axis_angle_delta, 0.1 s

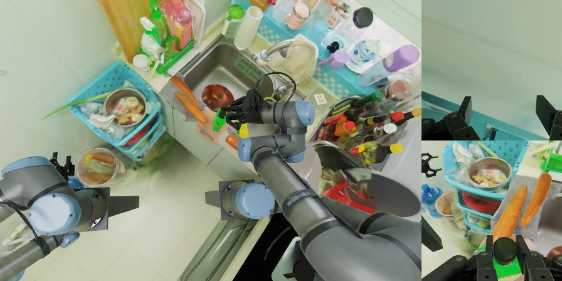R 334 -230 1009, 27 69 -67, 93 -37 -1, 26. L 264 531 624, 99 6 -11, 8 35 93, 71. Camera 34 -57 1748, 25 -15 -96, -6 -99 14

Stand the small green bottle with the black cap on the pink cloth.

right position: -0.1 0.0 -0.4; rotation: -0.18 0.97 -0.13 0.1; gripper: 0.0
left position: 0.0 0.0 0.0; gripper: 7.0
